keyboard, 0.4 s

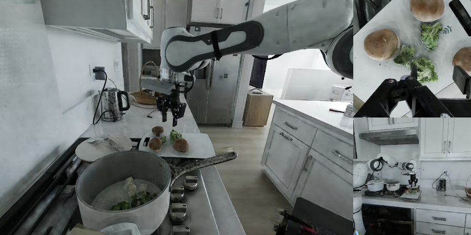R -17 268 658, -1 100 2, -76 -2 65, 52. Camera 408, 2 35 94, 100 -5 0

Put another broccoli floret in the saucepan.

> a10 f7 s15 k1 e1
